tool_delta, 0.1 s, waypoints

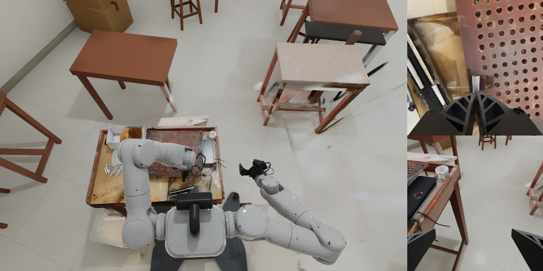R 271 1189 448, -25 59 77, 96 2 29, 89. L -90 1239 403, 0 100 1, 15 -1 99, 5. Camera 1334, 1 88 47, 100 -1 0

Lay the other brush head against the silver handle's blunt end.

L474447516501500477495
